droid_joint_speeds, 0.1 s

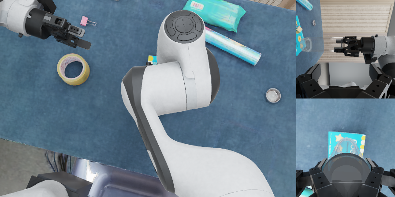R joints -5 4 34 -122 -3 125 144, 479 17 242, 0 -1 -100, -38 92 0, 65. L joints 35 22 -4 -118 -64 72 10, 479 267 279, 1 -100 0, 0 0 100, 85. Camera 243 -6 1086, 18 7 -98, 36 -93 0

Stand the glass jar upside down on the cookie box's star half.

[0.00, 0.03, 0.00, -0.08, -0.02, 0.11, 0.02, 0.71, 0.00, 0.00, 0.00, 0.00, 0.00, 0.00, 0.00, 0.00]
